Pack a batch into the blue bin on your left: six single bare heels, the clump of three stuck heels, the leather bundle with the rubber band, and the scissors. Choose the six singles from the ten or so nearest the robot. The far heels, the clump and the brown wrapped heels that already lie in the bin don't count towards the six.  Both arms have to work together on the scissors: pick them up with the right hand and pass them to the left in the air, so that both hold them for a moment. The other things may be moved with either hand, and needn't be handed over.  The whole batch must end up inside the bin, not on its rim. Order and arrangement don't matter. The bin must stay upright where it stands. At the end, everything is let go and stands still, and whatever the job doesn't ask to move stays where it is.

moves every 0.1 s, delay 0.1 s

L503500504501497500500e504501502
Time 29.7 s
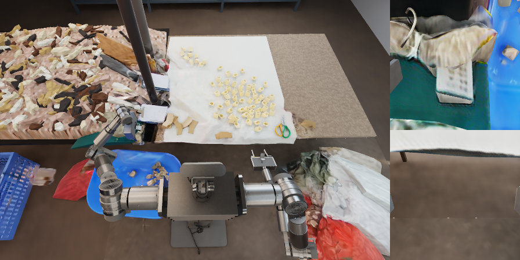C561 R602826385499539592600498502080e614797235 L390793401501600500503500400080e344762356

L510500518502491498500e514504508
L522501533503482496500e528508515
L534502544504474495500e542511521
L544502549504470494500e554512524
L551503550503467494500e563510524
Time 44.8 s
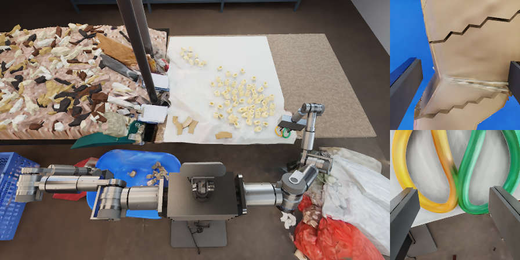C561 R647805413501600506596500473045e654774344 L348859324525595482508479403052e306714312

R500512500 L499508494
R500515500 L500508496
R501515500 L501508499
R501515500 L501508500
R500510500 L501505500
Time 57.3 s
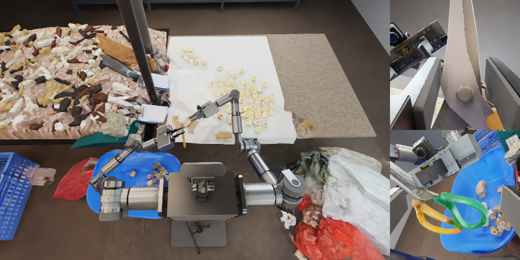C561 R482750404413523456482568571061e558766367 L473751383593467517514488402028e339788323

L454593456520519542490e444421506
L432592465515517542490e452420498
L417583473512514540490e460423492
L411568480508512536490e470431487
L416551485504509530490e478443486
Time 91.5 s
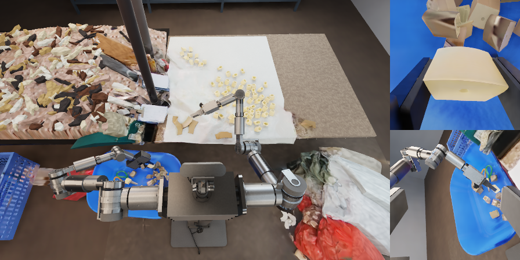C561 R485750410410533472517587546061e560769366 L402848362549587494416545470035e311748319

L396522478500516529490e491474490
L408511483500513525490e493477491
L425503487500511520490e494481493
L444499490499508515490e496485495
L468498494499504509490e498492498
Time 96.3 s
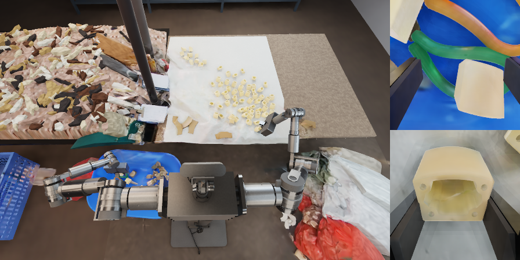C561 R606812419473595515547499588033e642785345 L349866352496599486400496498053e309747310

R500476500 L501477502
R500470502 L499462503
R500469502 L499452502
R500469502 L497448503
R500469502 L497448502
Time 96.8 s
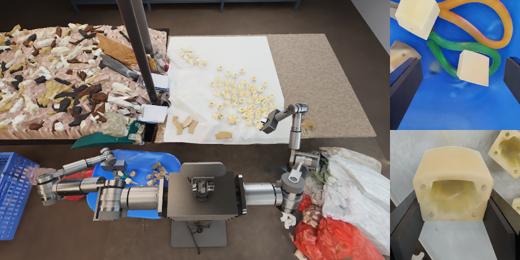C561 R606801418473595514547500588033e642780350 L350850352497599485400497498053e307737311

R500481502 L497469502
R499494502 L496487507
R499499500 L499498503
hold
hold
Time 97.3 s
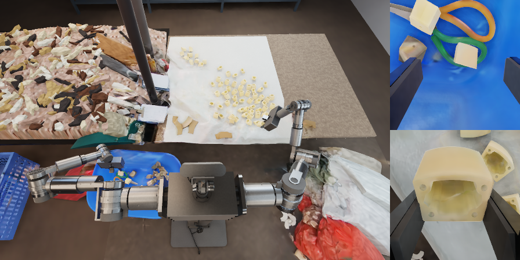C561 R606794419473595516547499588033e640777354 L349839352496599486400496498053e306724312

hold
R492500503500499502500e495500503
R468498510500497508500e482502511
R436494517499493515500e465504520
R406488521498489521500e447505527
R382481519498487526500e432504529
R364473510496486529500e421503526
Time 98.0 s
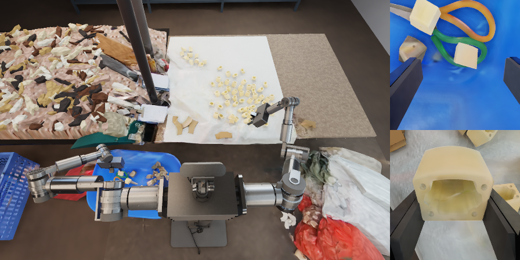C561 R576791425450586509536512593033e624778361 L349839352496599486400496498053e306724312

R356466498493484530500e414499521
R355460486491483530500e411494515
R362456475490484528500e414491507
R376456466489485524500e422489500
R397461463490487519500e434488495
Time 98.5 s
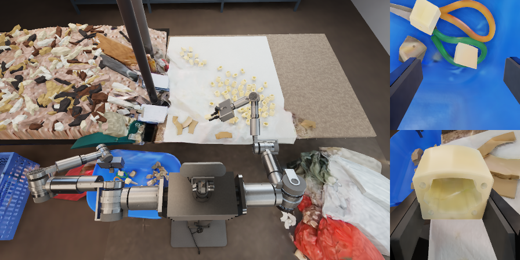C561 R507773420415549481499535594032e584777368 L349839352496599486400496498053e306724312

R423469467492490514500e449490493
R455481477495493508500e469493495
R482492490498497503500e488497498
R496497498
hold
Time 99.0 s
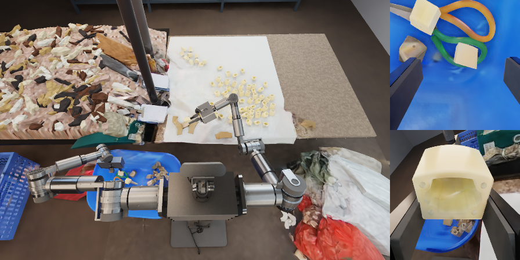C561 R479761407411531465480543588032e565773366 L349839352496599486400496498053e306725312

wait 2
L507502501500500498500e500502501
L527504504501499492500e501508503
L554505509501497484500e502517505
L579503513501496477500e504526508
L601496519503495470500e506532511
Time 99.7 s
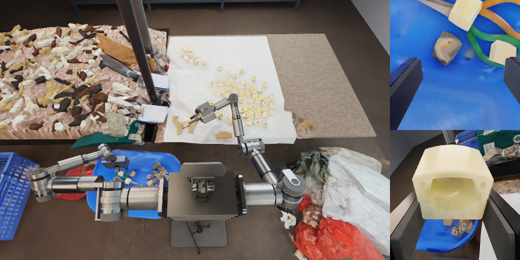C561 R479761407411531465480543588032e565773366 L365841355513598487401513494053e307730313

L615483525503493465500e509537513
L623468529502491462500e513542516
L625450535503489460500e517544518
L619433538502488459500e520544519
L607421541500487459500e524544520
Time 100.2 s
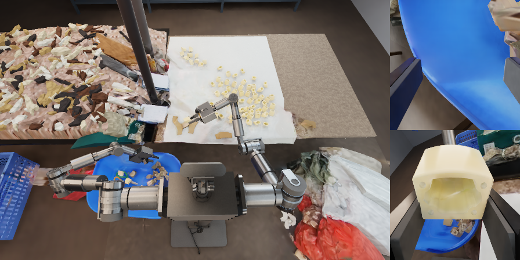C561 R479761407411531465480543588032e565773366 L425824371573568500433572482053e312749321

L592413543499486461500e527542521
L574411543497486464500e529539520
L557414541496486467500e529535519
L542423539495487470500e529530518
L530435533494489475500e527525516
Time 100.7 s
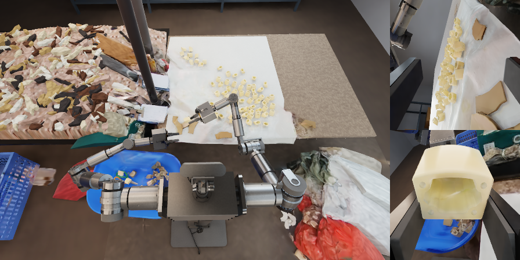C561 R479761407411531465480543588032e565773366 L464781394597510524498595469053e325768330

L520449528493491481500e523520513
L513463519495494486500e518514509
L507479511497497492500e511509506
L503492504499499497500e505503502
hold
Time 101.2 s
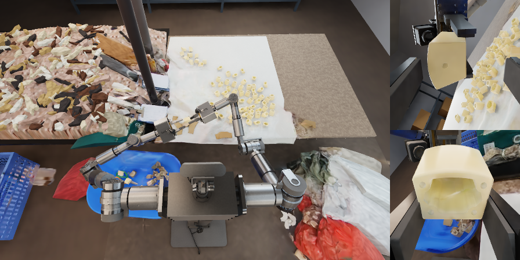C561 R479761407411531465480543588032e565773366 L472761405592488536527589462053e334776335

hold
hold
hold
L505498503
L510496506
L512495507
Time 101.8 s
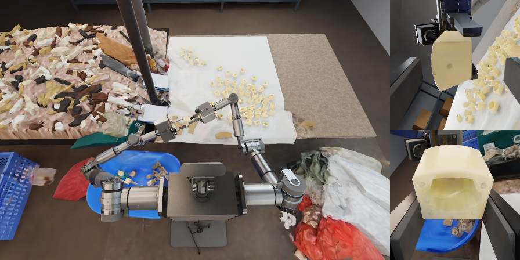C561 R479761407411531465480543588032e565773366 L473761406592487537527589463053e335775337

L511495507
L510495506
L507496503
L503498501500500500463
L501500500500500500463
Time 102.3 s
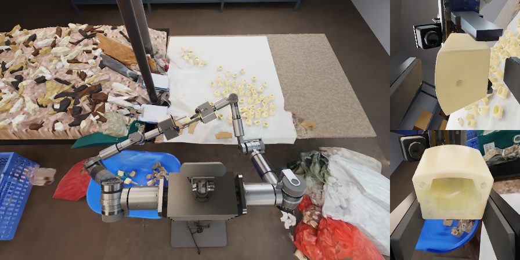C561 R479761407411531465480543588032e565773366 L478759409592487536527589463044e337773343

L500500500500500500482
L500500500500500500490
L500500500500500500490
L500500500500500500490
R500500500500500500516
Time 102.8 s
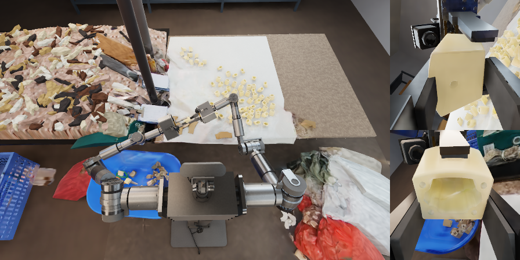C561 R479761408411530465480543588032e565773366 L478759409592487536527589463027e338773343

R500500500500500500516
R500500500500500500506
hold
hold
hold
R503492501500500500513 L493496497
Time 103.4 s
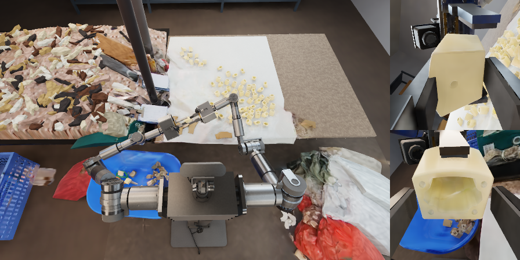C561 R479761408411530465480543588048e565773366 L478759409592487536527589463026e337773342

R506485502500500500513 L487491495
R508478504 L481487494
R509473504 L477485492
R506482503 L485491495
R502494502e506497504 L495499499
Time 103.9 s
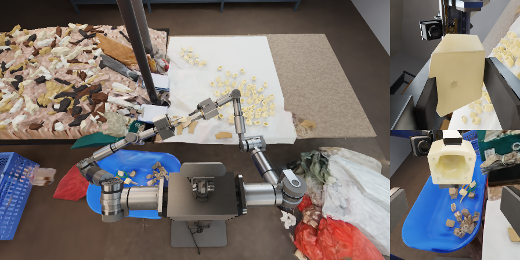C561 R482752409411531466481543588061e565769369 L470753407592487537527589464026e332769339

Re505500502
hold
hold
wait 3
L498508497499501502490e498501497
L494532487497505507490e492497491
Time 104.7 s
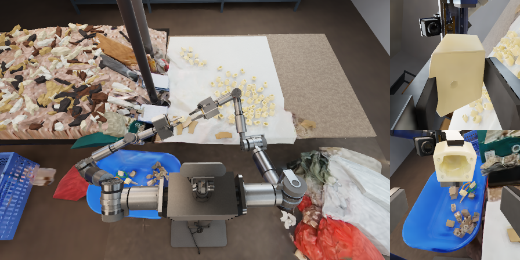C561 R483751409411531465480542588061e567768370 L470753407592487537527589463026e330767338

L487566472494509515490e483491484
L473597461488511524490e476484478
L455622445484513531490e471478473
L431636431480514537490e470472470
L451582457487508523490e482482482
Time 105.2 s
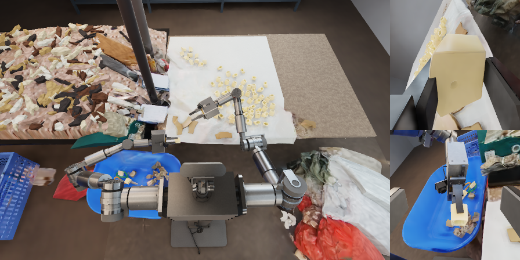C561 R483751409411531465480542588061e567768370 L456798385594530515483581444026e321761329

L436578451486506525490e483478482
L397603424478509538490e478469477
L424569447485506527490e485477484
L418553449486504526490e488477486
L385558431482505536490e486470484
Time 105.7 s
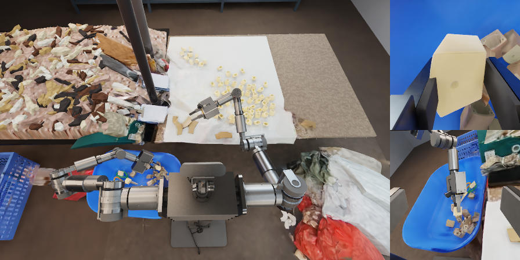C561 R483751409411531465480542588061e567768370 L419840355568573487442542430026e312749319

L373548428481504538490e487466484
L399525445486503530490e491473490
L439511468492502518490e495484494
L476503487497500507490e498493497
L496501498
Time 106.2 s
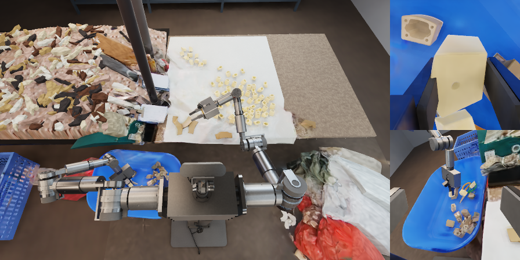C561 R483751409411531465480542588061e567768370 L373856329525590464429492430026e307738314

L500500500
hold
hold
R510507506502501498500e507502501
R536526522507505493500e526506504
R573549541513510485500e552512505
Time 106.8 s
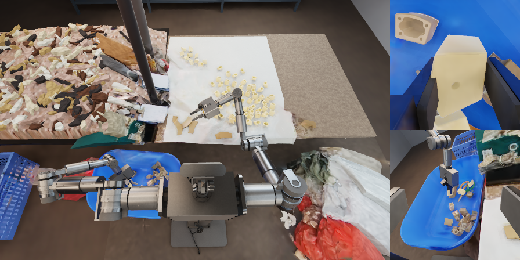C561 R486754411412534468483540590061e571769370 L372856328525590464430491429026e307738314

R610567551516514478500e574515502
R639575549517515472500e588516495
R591546527509509482500e556509495
R598542518508508481500e558506489
R632554514510508472500e574506481
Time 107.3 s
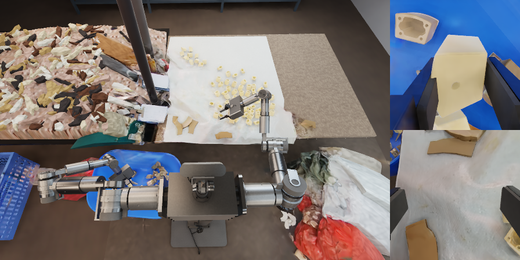C561 R536783432427568496510517598061e602774370 L372856328525590464430491429026e307738314

R597536509505507481500e553503485
R585527499503505483500e545501483
R592528493504504481500e547501479
R577519494502505485500e539500482
R532508496500502494500e516499492
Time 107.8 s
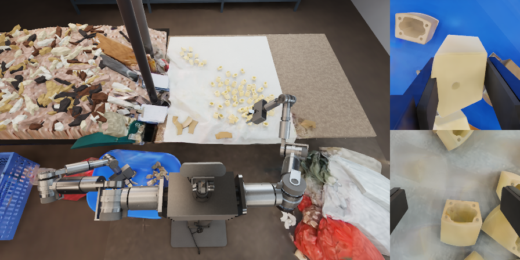C561 R586800434456589510523500597061e628776362 L372856328525590464430491429026e307738314

R506502499
hold
hold
hold
R499501500500502500488 L500506500
R497503501500504500488 L500512500
